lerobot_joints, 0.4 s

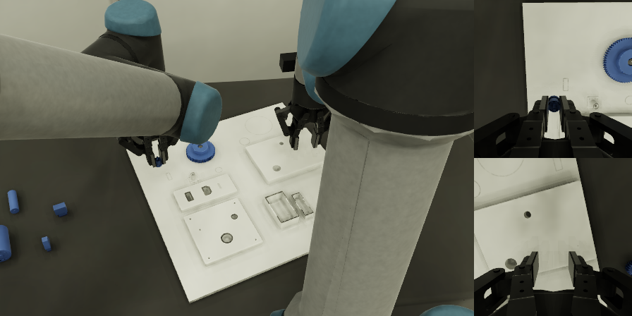R joints -194 -79 121 -131 -90 -13, 487 -230 71, -1 0 -100, 0 -100 0, 33. L joints -216 -77 117 -130 -90 -51, 482 64 82, 1 0 -100, 25 -97 0, 12. Camera -127 22 700, 68 -13 -72, -17 -98 1
{"right_j1.pos": -193.6, "right_j2.pos": -79.3, "right_j3.pos": 121.2, "right_j4.pos": -131.4, "right_j5.pos": -90.0, "right_j6.pos": -13.5, "right_grip.pos": 39, "left_j1.pos": -216.1, "left_j2.pos": -77.0, "left_j3.pos": 116.7, "left_j4.pos": -129.9, "left_j5.pos": -89.8, "left_j6.pos": -51.1, "left_grip.pos": 14}

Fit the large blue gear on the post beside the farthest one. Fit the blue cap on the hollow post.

{"right_j1.pos": -208.3, "right_j2.pos": -82.1, "right_j3.pos": 125.1, "right_j4.pos": -132.8, "right_j5.pos": -90.1, "right_j6.pos": -28.0, "right_grip.pos": 38, "left_j1.pos": -222.3, "left_j2.pos": -72.4, "left_j3.pos": 114.2, "left_j4.pos": -131.7, "left_j5.pos": -89.9, "left_j6.pos": -57.3, "left_grip.pos": 0}
